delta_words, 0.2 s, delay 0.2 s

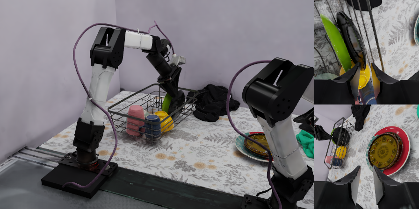R 456 398 826, -14 26 95, 66 75 -11, 26. L 76 428 1171, 59 80 10, 64 -39 -66, 22. Camera 579, 0 38 92, 100 0 0

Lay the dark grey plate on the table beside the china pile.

R right 0 tipaway 0 close 1 L right 8 down 20 near 3 tipnear 1 ccw 1 tipleft 1 close 1
